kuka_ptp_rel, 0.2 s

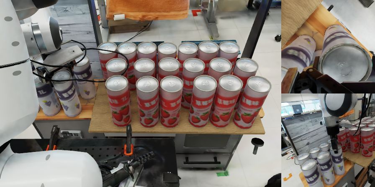R joints 8 31 8 -118 -9 150 -23, 560 170 201, -1 0 -100, -72 70 0, 88. Camera -131 -209 908, 66 6 -75, 5 -100 -4

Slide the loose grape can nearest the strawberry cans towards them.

PTP_REL {A1 0.02, A2 0.03, A3 -0.01, A4 0.08, A5 0.00, A6 -0.03, A7 0.01}
